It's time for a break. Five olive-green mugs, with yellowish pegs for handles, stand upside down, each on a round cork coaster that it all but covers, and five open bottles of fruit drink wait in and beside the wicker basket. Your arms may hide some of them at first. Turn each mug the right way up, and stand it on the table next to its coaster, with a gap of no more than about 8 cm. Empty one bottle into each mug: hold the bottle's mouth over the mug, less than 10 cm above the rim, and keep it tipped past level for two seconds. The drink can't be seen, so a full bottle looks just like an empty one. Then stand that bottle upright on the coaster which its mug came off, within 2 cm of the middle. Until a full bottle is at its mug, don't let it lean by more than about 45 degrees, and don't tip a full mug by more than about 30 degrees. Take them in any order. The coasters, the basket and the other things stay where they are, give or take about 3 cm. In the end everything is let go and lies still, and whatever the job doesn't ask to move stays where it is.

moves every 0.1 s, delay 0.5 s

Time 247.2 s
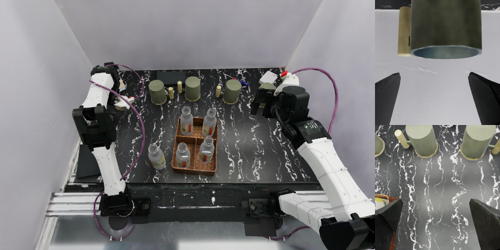C560 R573650363498547588600509498090 L389683386451587502505505400090

L542478514523489470500
L543480516523489470500
L544483516522490469500
L544484516521490469500
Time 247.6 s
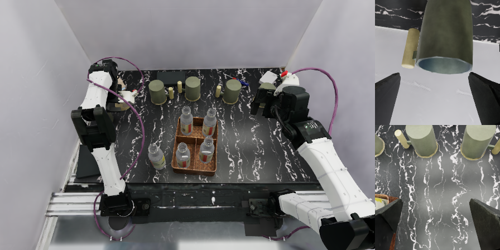C560 R573650363498547588600509498090 L397684387470595509516515402090

L544483518522490469500
L544481519522489468500
L545478521523489468500
L545476523523490468500
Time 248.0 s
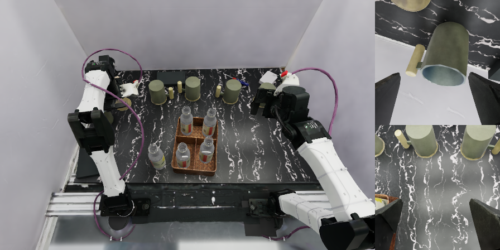C560 R573650363498547588600509498090 L406682389489597522530524408090

L545474524524490468500
L545473525524491467500
L546472526524491467500
L546469528524492467500
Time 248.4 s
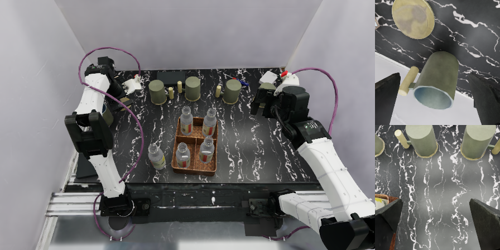C560 R573650363498547588600509498090 L415683391507594533545527415090

L547467530525492467500
L547465530525493467500
L547464530525494467500
L546461530525494467500
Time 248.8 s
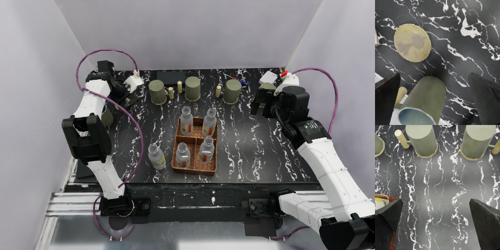C560 R573650363498547588600509498090 L424685394523585547561525425090

L544459530525495468500
L541458528524496470500
L533456524521498476500
L529456522520499479500
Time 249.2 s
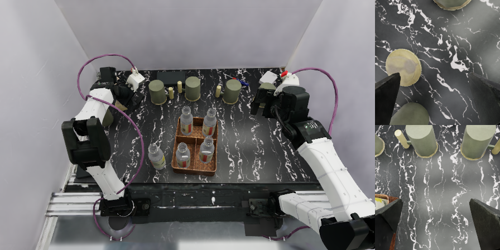C560 R573650363498547588600509498090 L433687398534572561574518436090

L525457519519500481500
L524463516517501483500
L523467513515502485500
L522468513514503487500
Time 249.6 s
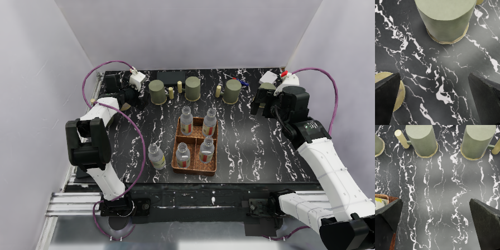C560 R573650363498547588600509498090 L442688403542556572583508445090

L521473512513503488500
L520478511511503488500
L518483510510503489500
L515485508508504491500
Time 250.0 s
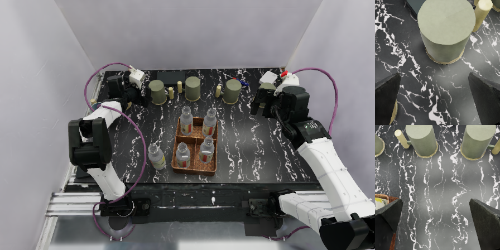C560 R573650363498547588600509498090 L445685406543544579587503451090

L513486506507504493500
L512486504506505495500
L512485503506505496500
L512487502505505496500
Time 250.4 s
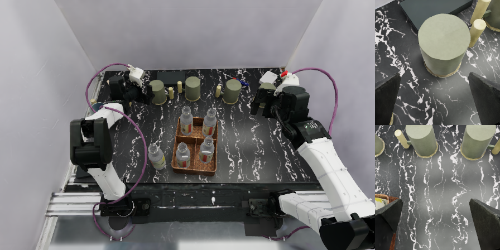C560 R573650363498547588600509498090 L447682409544536582588501453090

L511488502505505496500
L508491501504504497500
L504495501502502498500
hold
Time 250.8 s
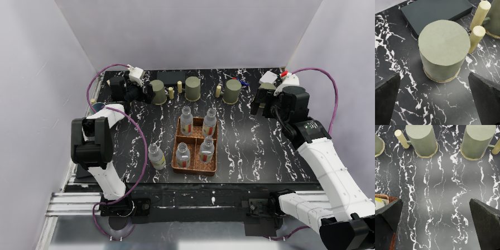C560 R573650363498547588600509498090 L448682410544533583588499453090

hold
L499503500
L499502500
hold
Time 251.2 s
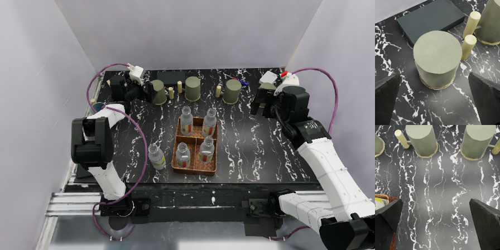C560 R573650363498547588600509498090 L451678410549528583586499449090

hold
hold
hold
L504509506
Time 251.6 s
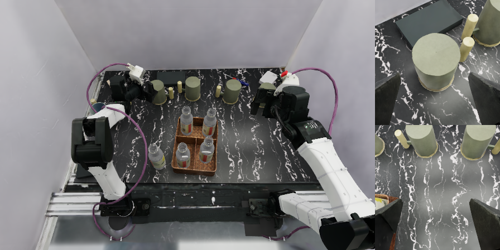C560 R573650363498547588600509498090 L451679410550528582586498449090

L509517511
L512524518
L512521522
L507509524504498501500
L503496525507497501500
L502488525509497501500
L501488523509497500500
L501490520507498500500
L500490516506498500500
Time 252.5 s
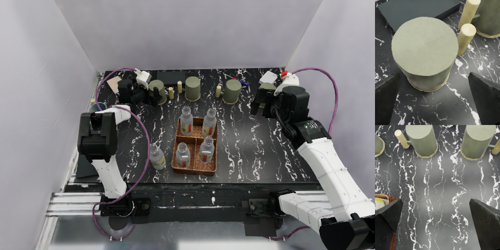C560 R573650363498547588600509498090 L456693412551534579585494448090

L501489515506498500500
L501488515506498500500
L502489516506499500500
L503491516506499500500
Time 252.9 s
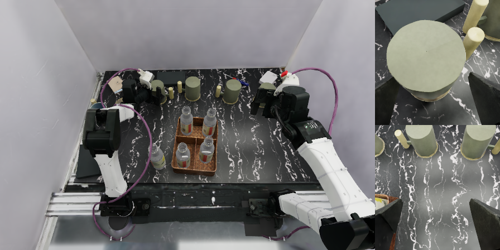C560 R573650363498547588600509498090 L457695416550532580586496448090

L501490514505499500500
L500488511505499500500
L500486510505499500500
L499484510505499500500
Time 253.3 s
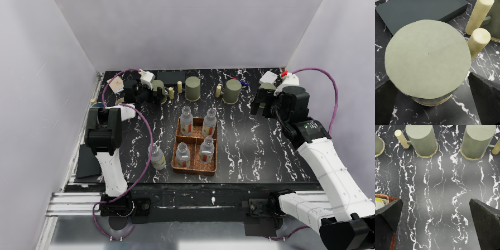C560 R573650363498547588600509498090 L458696418550532581586496449090

L499485510505499500500
L499485510505499500500
L499487508505499500500
L499492505503499500500
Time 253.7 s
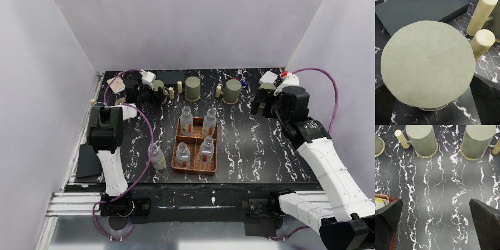C560 R573650363498547588600509498090 L459698419550532580586496448090

L499497502
hold
hold
hold
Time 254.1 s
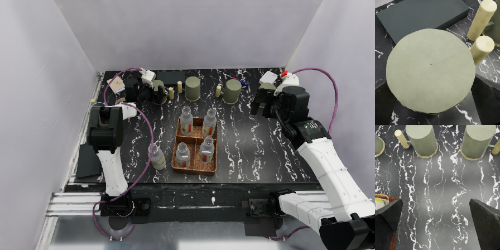C560 R573650363498547588600509498090 L459695421550530582586498448090

L500499500500500500460
L500500500500500500460
L500500500500500500460
L500499500500500500460
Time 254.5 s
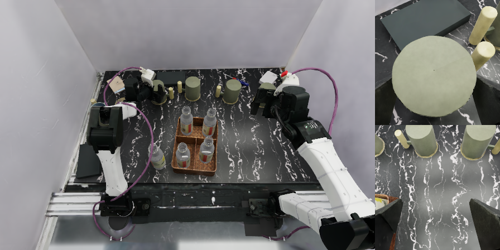C560 R573650363498547588600509498090 L458694421549529582586499449090

L500499500500500500460
L500500500500500500460
L500489500
L500478500
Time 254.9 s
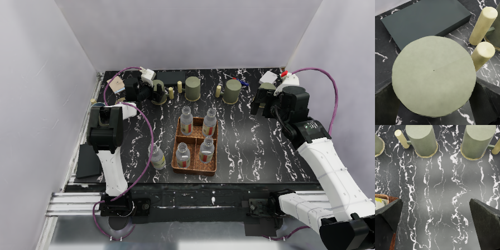C560 R573650363498547588600509498090 L458694421549529582586499449079

L499466499498498499490
L498454497496496498490
L496453492491492496490
L493453488487488494490
L491459484484486492490
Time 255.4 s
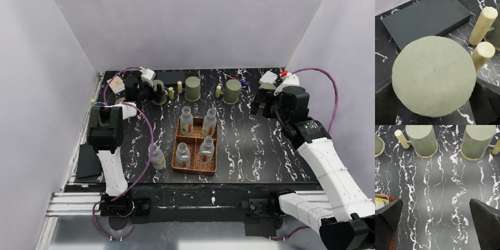C560 R573650363498547588600509498090 L458694421549529582586498449079

L489470481482484492490
L488481478479483491490
L487487477477483491490
L488487477477483491490
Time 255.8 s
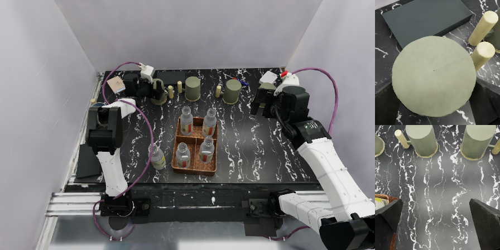C560 R573650363498547588600509498090 L458689421545537581589492455079

L487484477479483491490
L486485476479482491490
L486487474478482491490
L485488474478482491490
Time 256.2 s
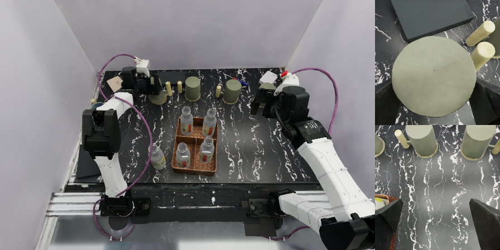C560 R573650363498547588600509498090 L455687417536550579593478472079

L485490475478482491490
L483495474477482492490
L481502473475482492490
L481508473473481492490
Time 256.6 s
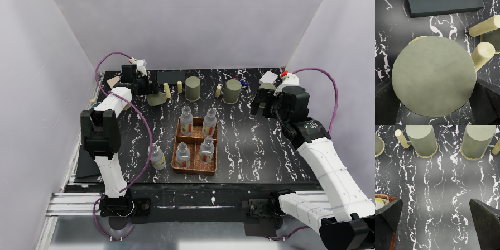C560 R573650363498547588600509498090 L453687412529564571594467492079

L482515472471482491490
L483519470470482491490
L483519468470482491490
L484516467470482491490
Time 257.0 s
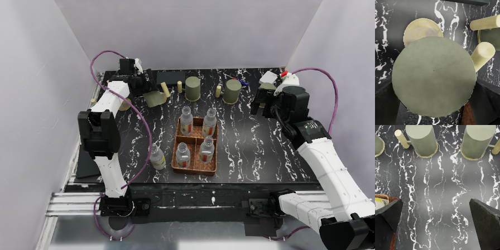C560 R573650363498547588600509498090 L450683408524574563591460512079

L485514467471482491490
L486513467471482491490
L487514466470482491490
L488515466470483490490
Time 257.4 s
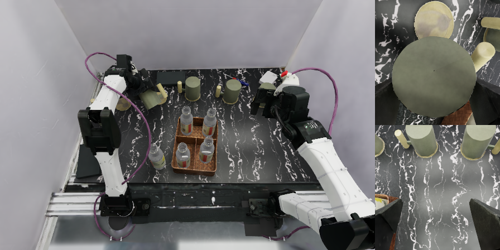C560 R573650363498547588600509498090 L447686404520585549584459536079

L489516465469483490490
L491517464469483489490
L493517464469483488490
L496520466471485488490
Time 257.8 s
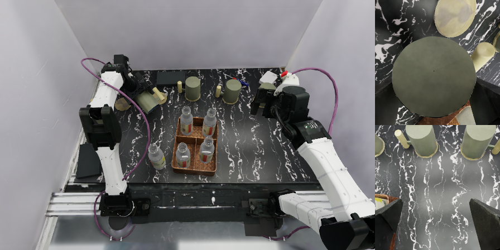C560 R573650363498547588600509498090 L443690399519592533574464557079

L498522468473486489490
L501522472479490491490
L503521476485494493490
L504515480490496494490
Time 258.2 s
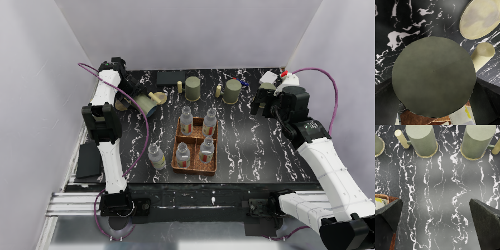C560 R573650363498547588600509498090 L438696396521597515562475575079

L504514482492497494490
L502508484493498496514
L499504486495499498513
L498504486494499499513
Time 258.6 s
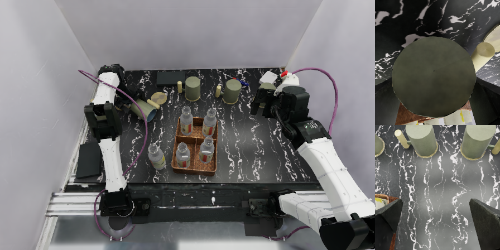C560 R573650363498547588600509498090 L437704392524597502553485584079

L498502484494499499500
L498500484493499499500
L498500483493499499500
L498498484493499499500
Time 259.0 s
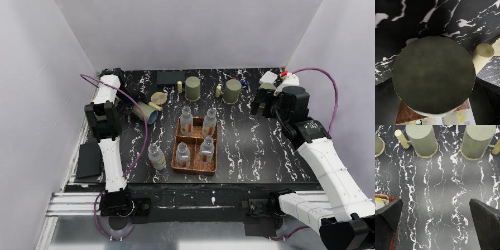C560 R573650363498547588600509498090 L439706391528596501551484585089

L498495487500498504500
L498491491507497509500
L499488495514496515500
L499484506521496520500
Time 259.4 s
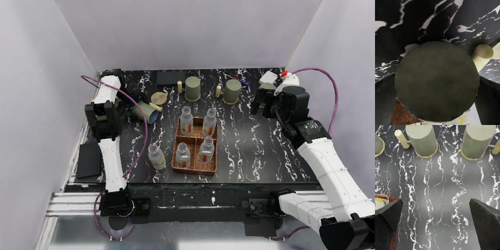C560 R573650363498547588600509498090 L439708391528596501551484585090

L502484515525496522500
L506487519526496523500
L506490519525495523500
L504492519525494524500
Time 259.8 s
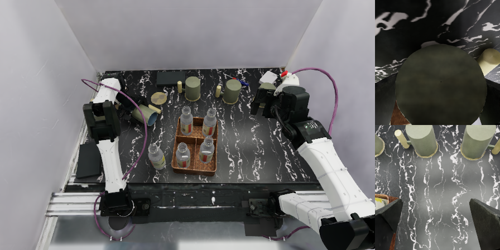C560 R573650363498547588600509498090 L438709383525597497549490587090

L502491519524493525500
L501489519525492525500
L501488519525491526500
L501488518524491525500
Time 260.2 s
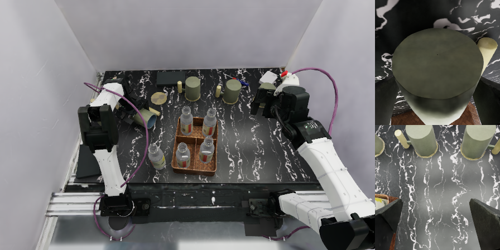C560 R573650363498547588600509498090 L440707381505599514550485586090

L498487519520492520500
L498487518520492520500
L497487516520492521500
L497488513521492524500
